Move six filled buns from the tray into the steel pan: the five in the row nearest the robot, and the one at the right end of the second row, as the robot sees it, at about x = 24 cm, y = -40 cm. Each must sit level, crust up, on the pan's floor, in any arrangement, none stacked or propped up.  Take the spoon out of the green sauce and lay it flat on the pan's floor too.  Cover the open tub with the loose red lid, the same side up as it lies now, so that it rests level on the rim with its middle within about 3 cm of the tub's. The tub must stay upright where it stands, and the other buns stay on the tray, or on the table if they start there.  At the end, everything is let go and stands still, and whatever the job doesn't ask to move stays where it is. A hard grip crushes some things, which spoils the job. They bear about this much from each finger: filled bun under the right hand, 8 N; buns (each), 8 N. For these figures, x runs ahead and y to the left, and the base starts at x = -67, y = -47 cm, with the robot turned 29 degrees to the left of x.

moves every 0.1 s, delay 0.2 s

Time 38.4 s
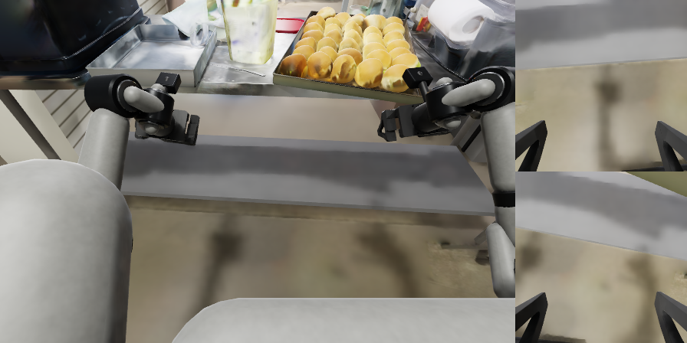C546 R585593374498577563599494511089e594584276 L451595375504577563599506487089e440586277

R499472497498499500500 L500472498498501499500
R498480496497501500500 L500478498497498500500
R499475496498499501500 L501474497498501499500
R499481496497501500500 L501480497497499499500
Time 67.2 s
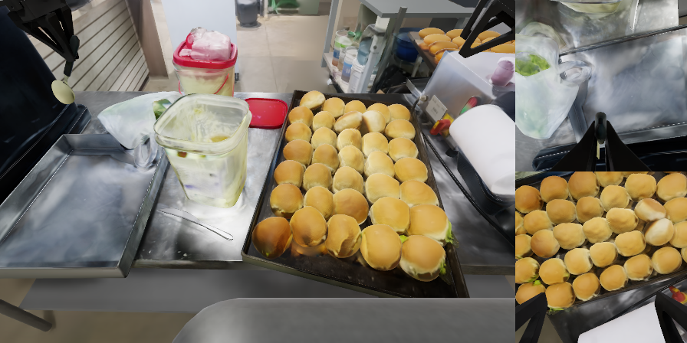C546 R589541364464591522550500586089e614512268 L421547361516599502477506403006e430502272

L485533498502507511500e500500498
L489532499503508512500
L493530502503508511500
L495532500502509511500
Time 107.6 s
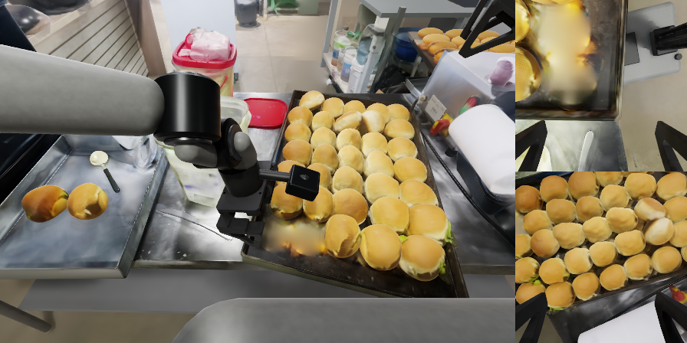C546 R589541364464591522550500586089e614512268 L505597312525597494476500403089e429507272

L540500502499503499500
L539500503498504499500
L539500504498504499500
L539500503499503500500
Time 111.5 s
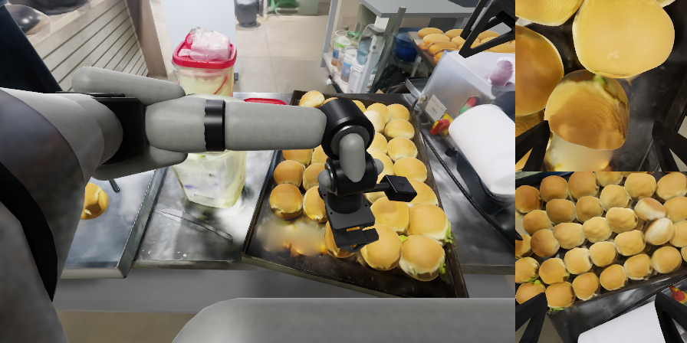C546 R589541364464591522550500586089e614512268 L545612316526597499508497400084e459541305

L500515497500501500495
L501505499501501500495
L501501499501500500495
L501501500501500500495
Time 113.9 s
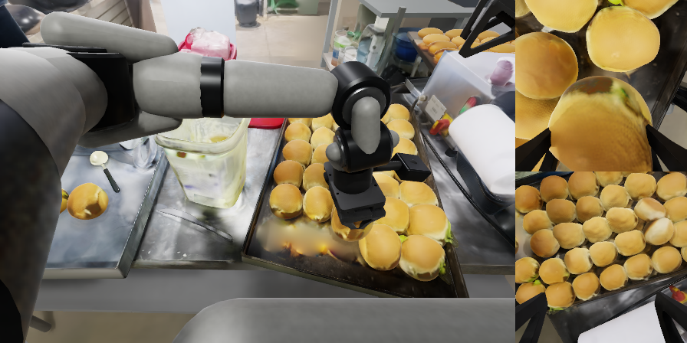C546 R589541364464591522550500586089e614512268 L544599317524597501508499400063e460529304

L501496501
L502497501
L502498501
L501498501
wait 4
L486499499
L472499498
L461500500
L460501501e465485480
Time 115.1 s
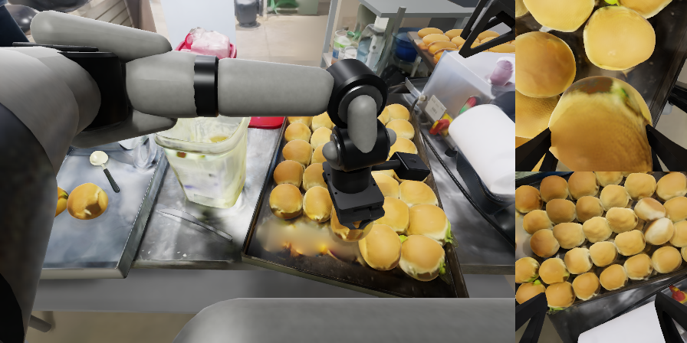C546 R589541364464591522550500586089e614512268 L542598316525597500507498400063e457528303

L460501499e466484478
L459500499
L459500499
L459500498
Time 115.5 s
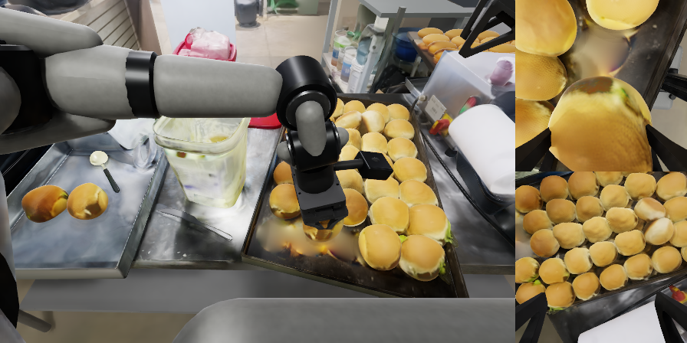C546 R589541364464591522550500586089e614512268 L528598316526596500508498400063e444524296

L458500498
L458500498501499501500
L459500498
L460500497
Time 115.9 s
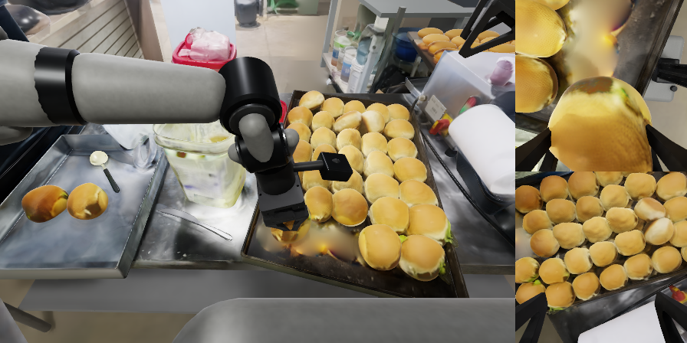C546 R589541364464591522550500586089e614512268 L514598315526596500508498400063e432518285

L459500498e485477459
L459499498e488477458
L459497500
L458498501
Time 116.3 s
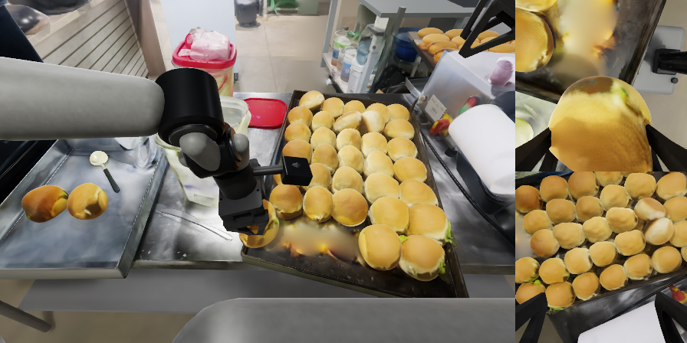C546 R589541364464591522550500586089e614512268 L499598313527596500507498400063e425512270

L459500497501499501500
L459500498
L459499502
L459500504
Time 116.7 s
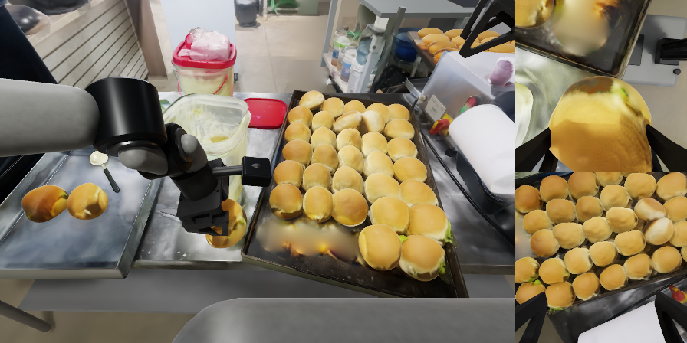C546 R589541364464591522550500586089e614512268 L485597313527596501507499400063e421507256

L459500507
L460501508
L460501509
L461501509
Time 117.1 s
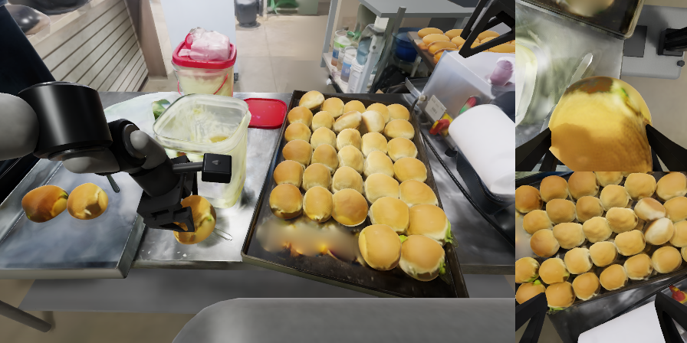C546 R589541364464591522550500586089e614512268 L470597315527596502507500400063e420506246

L462502510
L462502512
L463501514
L464501513
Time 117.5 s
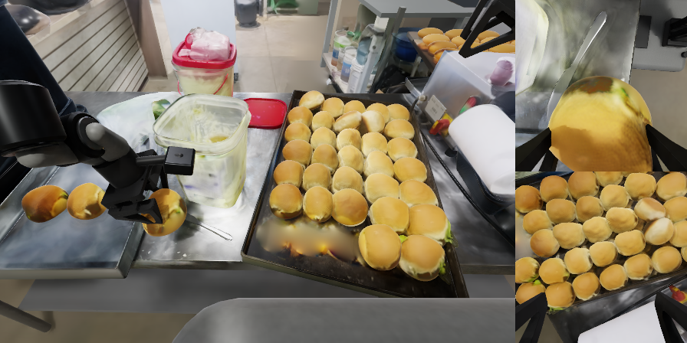C546 R589541364464591522550500586089e614512268 L456597319527596502507500400063e420506243

L464501514
L465502514
L466503517
L469503519
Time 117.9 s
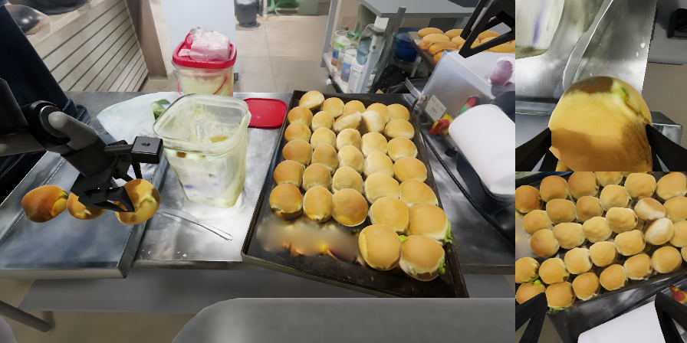C546 R589541364464591522550500586089e614512268 L442597325526596503508500400063e419506244

L472503521
L474502523
L478510522
L481518521
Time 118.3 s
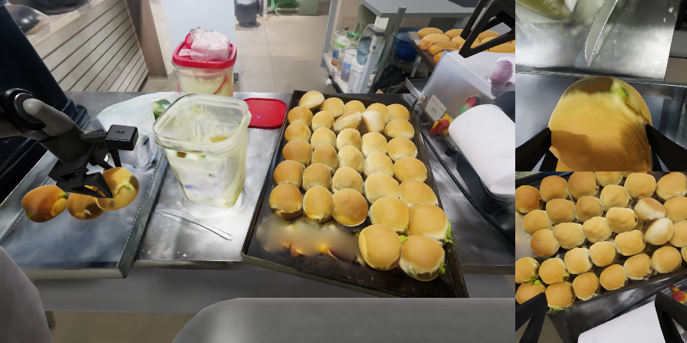C546 R589541364464591522550500586089e614512268 L429597334526596503509501400063e419509251

L489530511
L496534503
L499526499
L500521500
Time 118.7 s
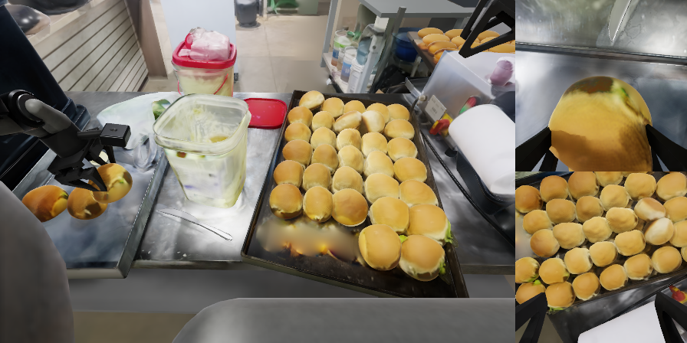C546 R589541364464591522550500586089e614512268 L423603340526597502508500400063e418513259

L498519500
L497518499
L500517499
L499511499
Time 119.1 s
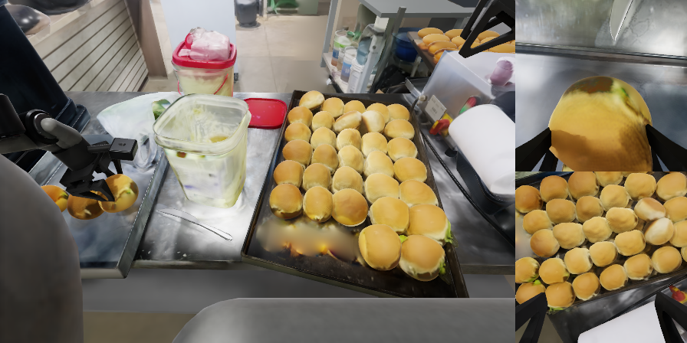C546 R589541364464591522550500586089e614512268 L423611341526596502508499400063e418517262

L498509499
L498508499
L498510499
L499510499
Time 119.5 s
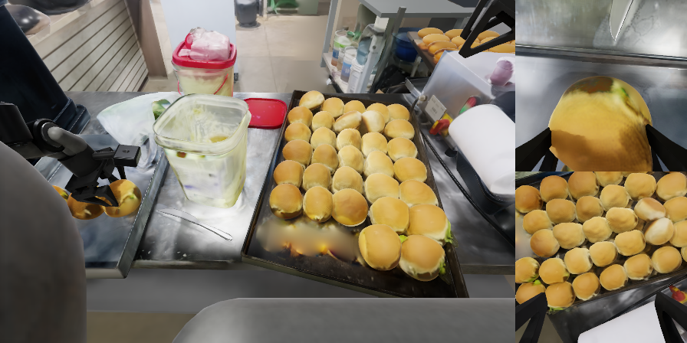C546 R589541364464591522550500586089e614512268 L423615340526596501508499400063e418519264

L499510500
L498507500
L498504500500500500517
L498502500501500500517
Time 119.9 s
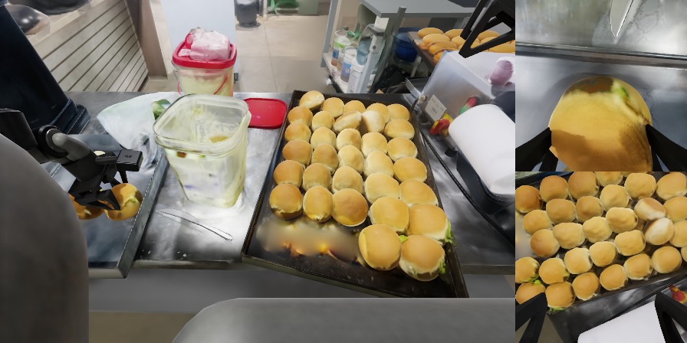C546 R589541364464591522550500586089e614512268 L423618340526596501508499400063e418520265

L498501500500499501511
L499502499
L498501499
L498502499
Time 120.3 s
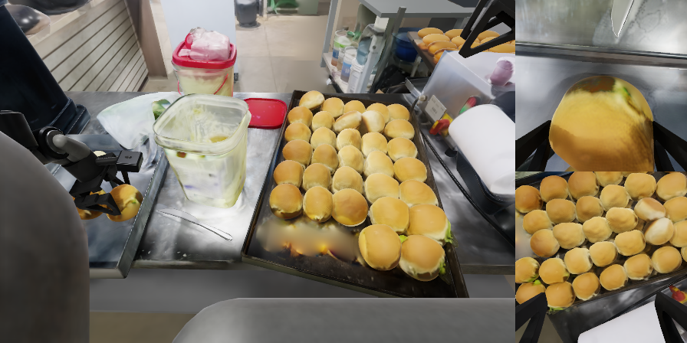C546 R589541364464591522550500586089e614512268 L423619341527596502508499400078e418520265

hold
hold
hold
hold
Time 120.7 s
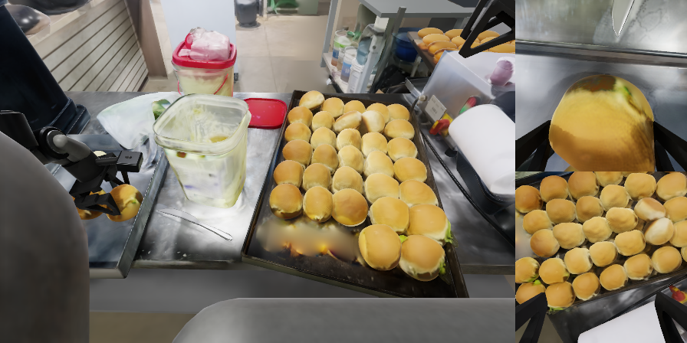C546 R589541364464591522550500586089e614512268 L423619341526597501508499400078e418520265

L500485500500500500505
L500471500500500500505
L500461500501500499507
L499458500501499499505
L503462493500499500507
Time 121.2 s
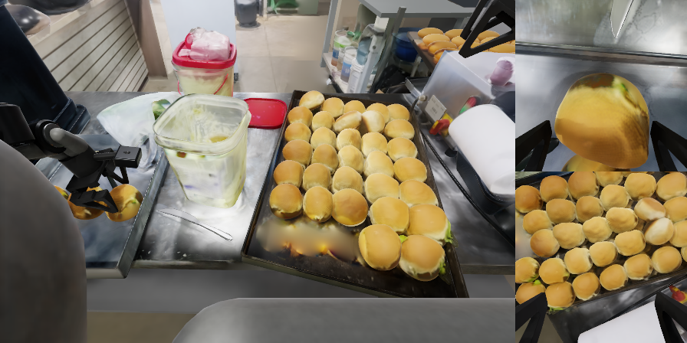C546 R589541364464591522550500586089e614512268 L423613341526597502508500400082e418518263

L509463490500500500505
L517475482
L521488475
L526496472
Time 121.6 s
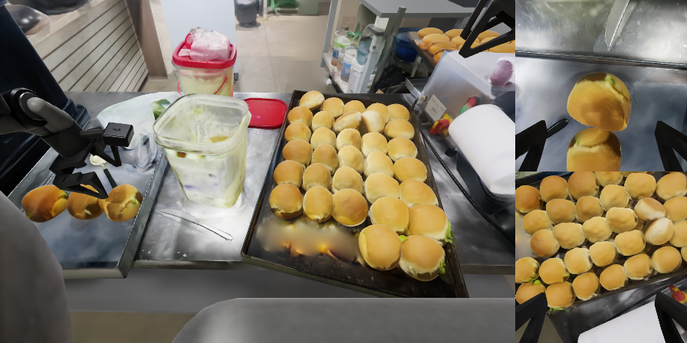C546 R589541364464591522550500586089e614512268 L425599339525597503508501400089e418511256

L528497476
L530495480
L531496480
L531497480
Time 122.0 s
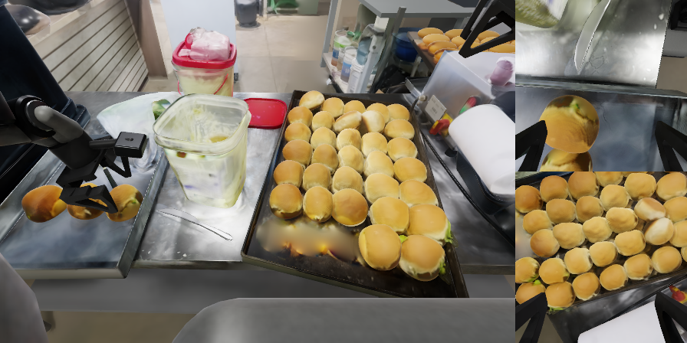C546 R589541364464591522550500586089e614512268 L436598329525597501508499400089e419508248

L531497481
L533497482
L533497482
L534497483
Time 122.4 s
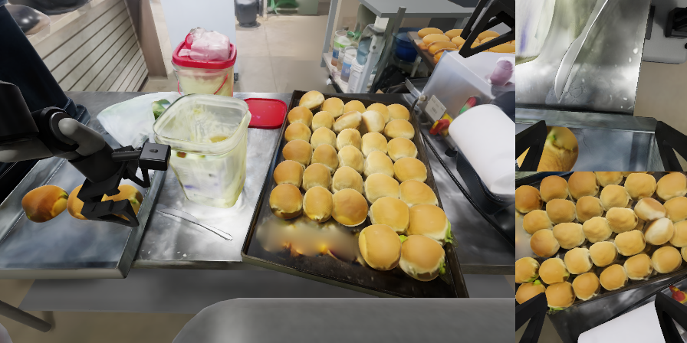C546 R589541364464591522550500586089e614512268 L448598321525597501508500400089e419506243

L534498485
L535498486
L536498487
L539498489
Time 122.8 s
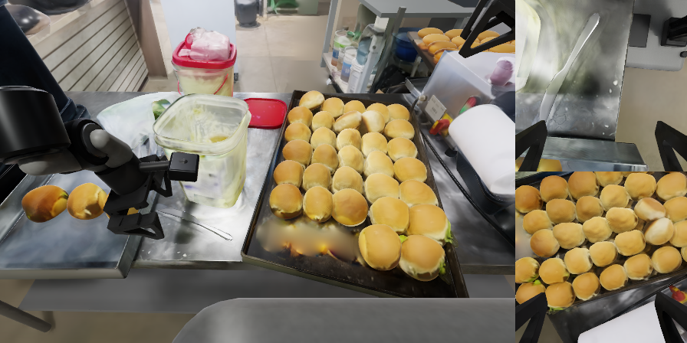C546 R589541364464591522550500586089e614512268 L461598315525597502509500400089e420505241

L539499491
L540499493
L540498495
L540498496
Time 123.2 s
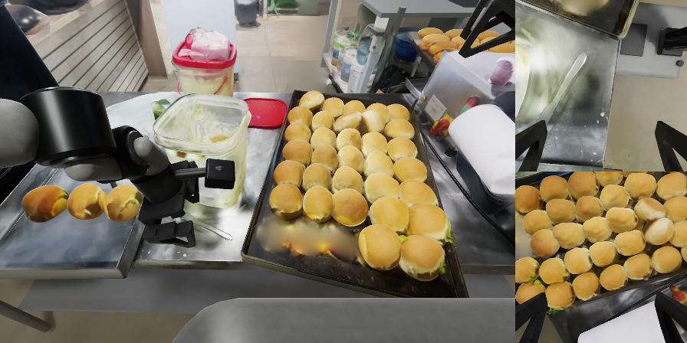C546 R589541364464591522550500586089e614512268 L475598311525597502509500400089e420506247

L540498498
L540500497
L541500498
L541500497e518501538
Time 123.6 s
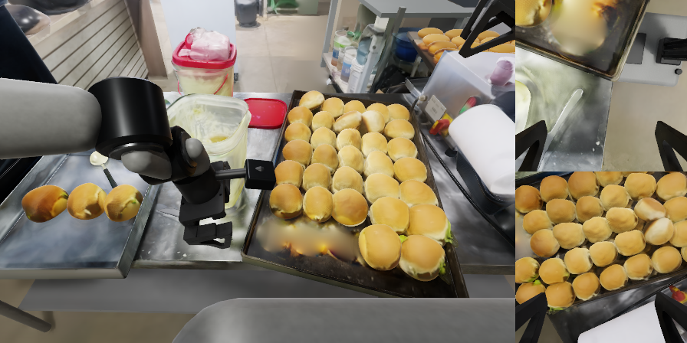C546 R589541364464591522550500586089e614512268 L489597311525597503509501400089e423507259

L541500497e521501537
L538498501
L538499500
L540499500
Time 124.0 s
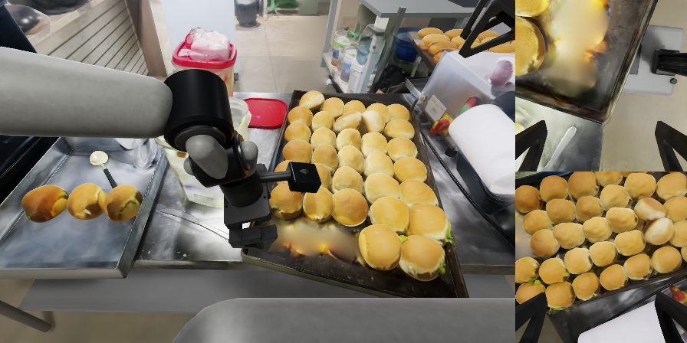C546 R589541364464591522550500586089e614512268 L505597310525597502508500400089e429510274

L539501497
L539499498
L539499498
L539499498
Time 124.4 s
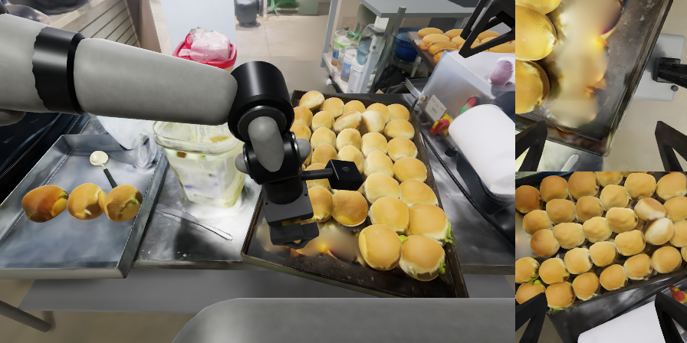C546 R589541364464591522550500586089e614512268 L519597311525597503508501400089e438513287

L540499499
L540499499
L539499498
L539499497e538494512
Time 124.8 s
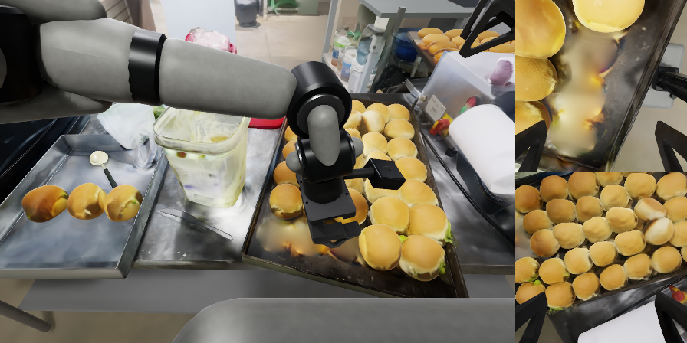C546 R589541364464591522550500586089e614512268 L534597311525597503508501400089e451517297

L539498498e539490508
L525497500
L521499498
L520500500e523488499
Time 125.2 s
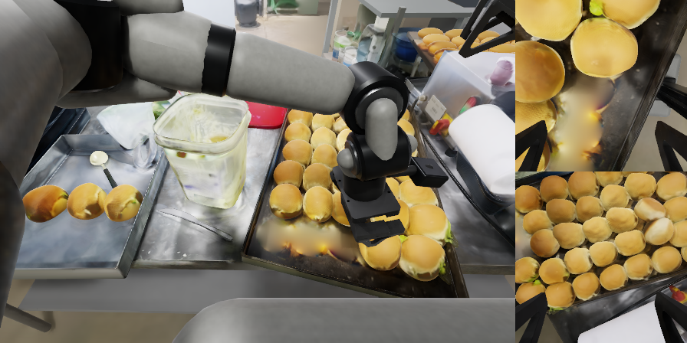C546 R589541364464591522550500586089e614512268 L548596311526597502508500400089e464516302

L523500499e527485498
L516498497
L512499498
L511500498
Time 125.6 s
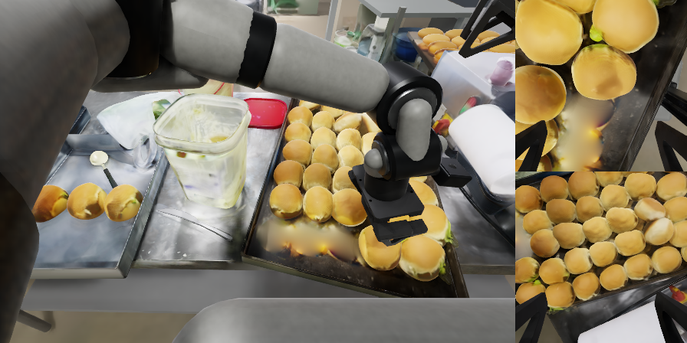C546 R589541364464591522550500586089e614512268 L556596312525597503508501400089e473513302

L511500500e515486494
L510499498e515482492
L509498500
L509498499
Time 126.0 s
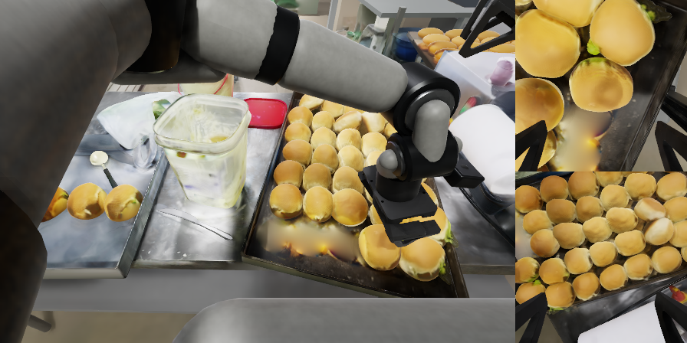C546 R589541364464591522550500586089e614512268 L560597311525597502508500400089e477512301

L508500498
L507499499e511489494
L505499499e508489494
L502499500
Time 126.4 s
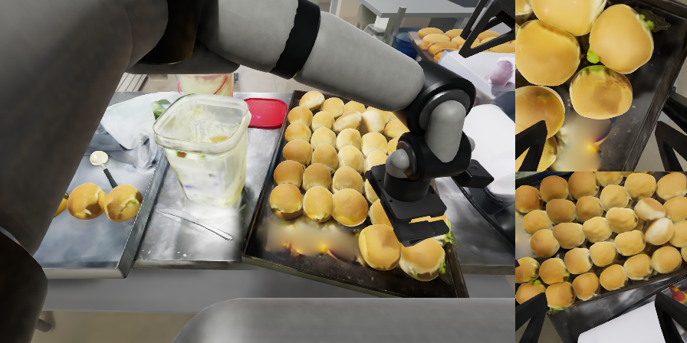C546 R589541364464591522550500586089e614512268 L562596311525597502508501400089e481509300

hold
hold
hold
hold
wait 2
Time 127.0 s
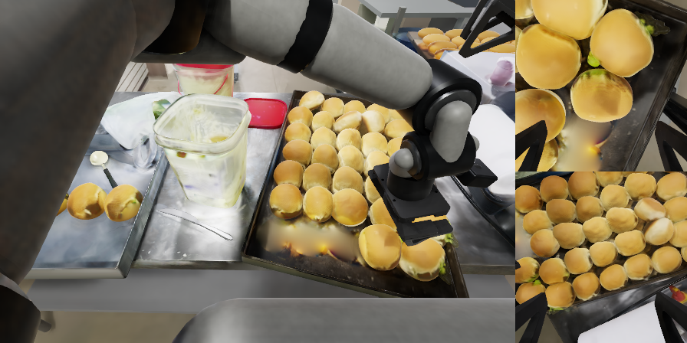C546 R589541364464591522550500586089e614512268 L563596312525597503508501400089e483507299

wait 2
L501512499
L502525499
L502532498499500500500
L503531499
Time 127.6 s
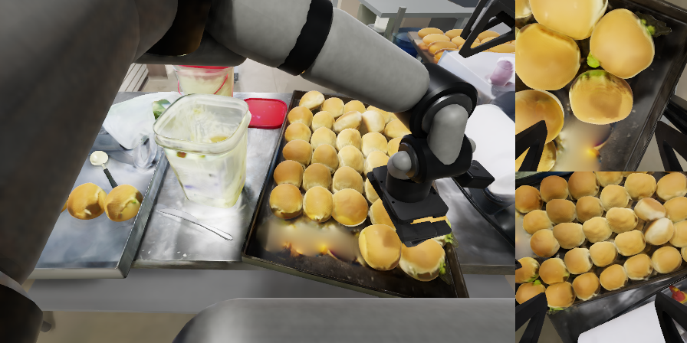C546 R589541364464591522550500586089e614512268 L563599311525597502508500400089e484508299

L503529500501500499495e510512503
L502528499501500499495e511510502
L502524499501500500495
L503521500
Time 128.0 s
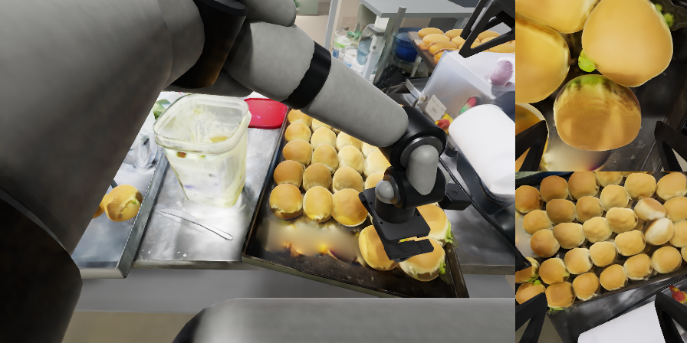C546 R589541364464591522550500586089e614512268 L563612311526597501509498400086e487515301

L502512499500501500495
L502503500501501500495
L502499501501501499495
L502499500501501499495
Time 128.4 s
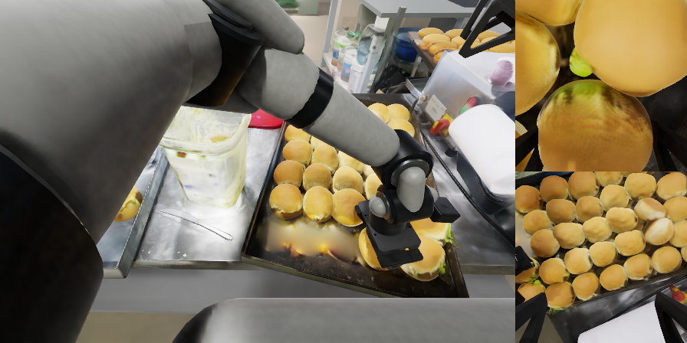C546 R589541364464591522550500586089e614512268 L564619311525597501509498400080e489518302

L501499500501501500495
L501499500500500500495
L500499500500500500495
L501499500500500500495
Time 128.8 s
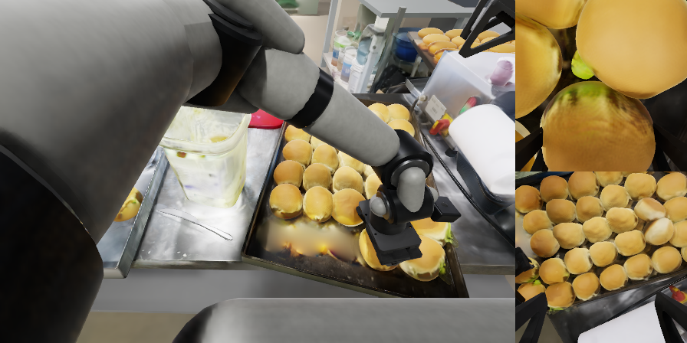C546 R589541364464591522550500586089e614512268 L564619311526597501509499400073e489518302

L500499500500500500495
L500499500500500500495
L500499500500500500495
L500499500500500500495
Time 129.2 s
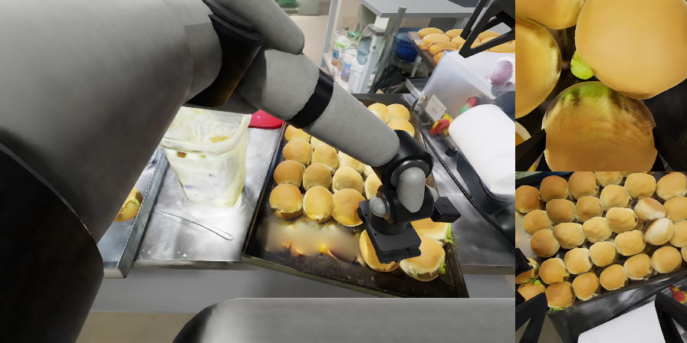C546 R589541364464591522550500586089e614512268 L564619311526597501509499400066e489519302

L500499500500500500495
L500499500500500500495
L500487500500500500509
L499475500
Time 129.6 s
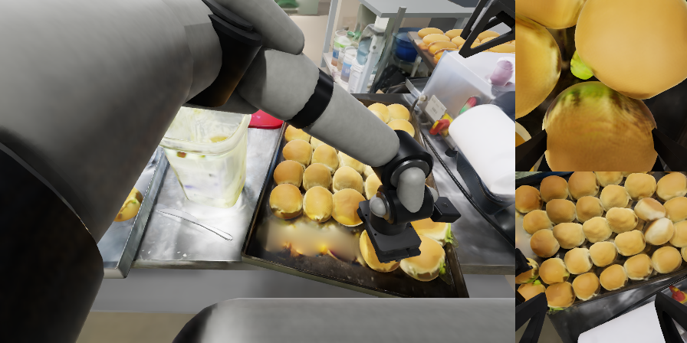C546 R589541364464591522550500586089e614512268 L564619311526597501509499400065e489518302

L500464501e496470490
L500460503e497468488
L500460502
L500460501
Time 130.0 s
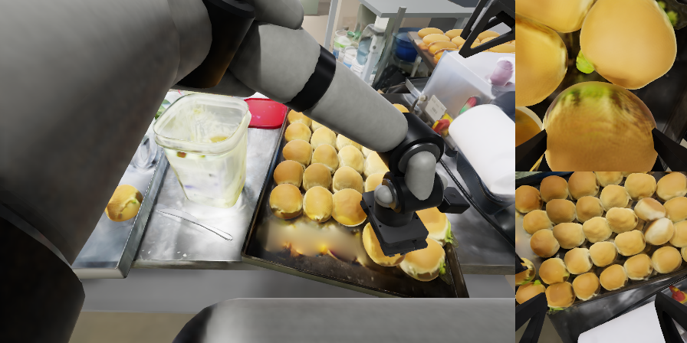C546 R589541364464591522550500586089e614512268 L564611311526597501509499400065e488513300

L499476500
L499490501
L499498499
L499499498
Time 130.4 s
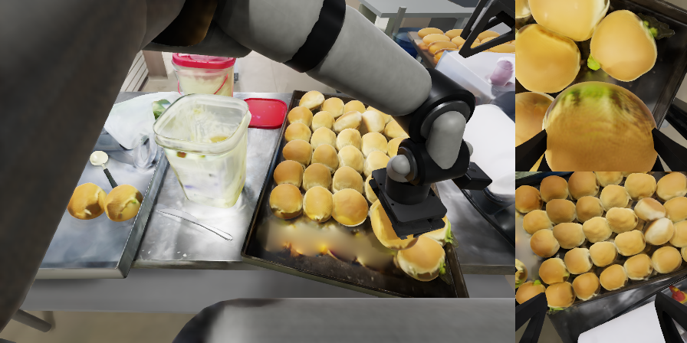C546 R589541364464591522550500586089e614512268 L564599312526596502509500400065e486505297

hold
L500499498
hold
hold
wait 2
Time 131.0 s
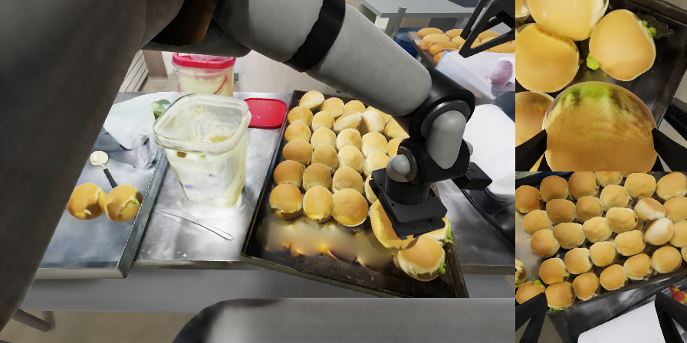C546 R589541364464591522550500586089e614512268 L564599311526597502509499400065e485504297

L486499500
L473499500500498500500
L465497504501497500500
L463498507502497500500
L464497507502497500500
L464498506502497500500
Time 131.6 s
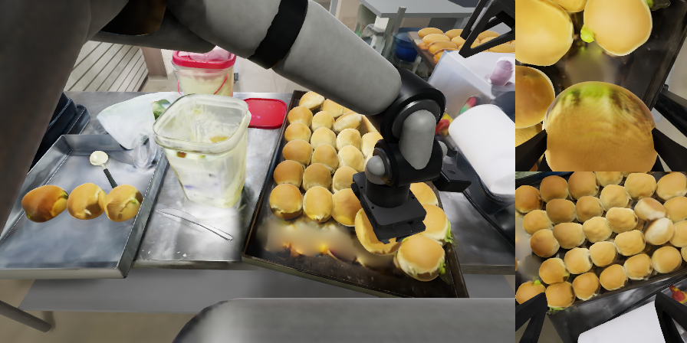C546 R589541364464591522550500586089e614512268 L554599310526597500511497401065e477502296

L464497506502497499500
L464497504
L464497505502498499500
L465498505502497500500
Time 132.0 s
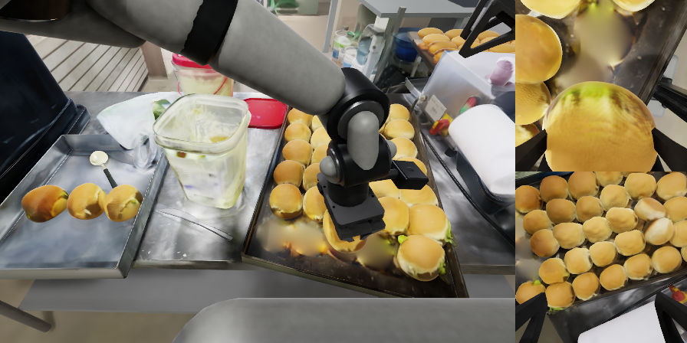C546 R589541364464591522550500586089e614512268 L539598310525597502515498401065e466499292

L465498504501497500500
L465497504501497500500
L464497505502497499500
L464497505502498499500
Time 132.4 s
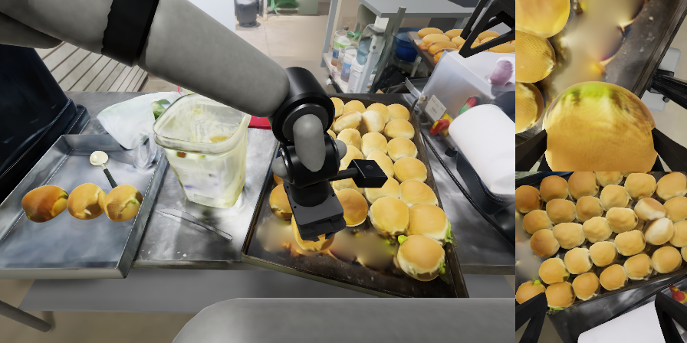C546 R589541364464591522550500586089e614512268 L525598311525597502518498402065e455497285

L464497504502498500500
L465496504502497500500
L465496504
L464497504501498499500e476500473
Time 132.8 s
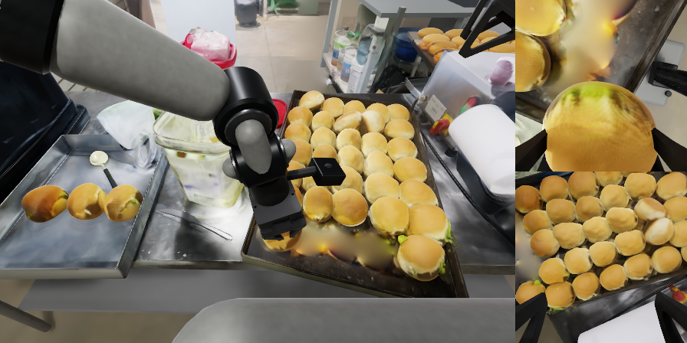C546 R589541364464591522550500586089e614512268 L511598311524597504522498402065e445495276

L464497504502497499500e477502473
L464498502501497500500
L463499501500497500500
L465496505
